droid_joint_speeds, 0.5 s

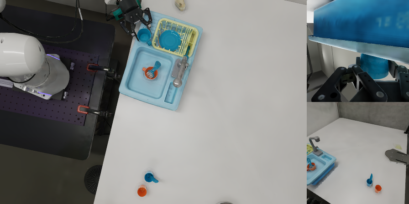R joints 101 64 -28 -112 -35 104 161, 329 253 127, 62 -78 -7, 78 62 5, 56. Camera 434 -72 1053, -1 6 -100, 98 20 0

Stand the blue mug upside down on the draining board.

[0.01, -0.29, -0.03, -0.18, -0.08, -0.09, -1.29, 0.82]
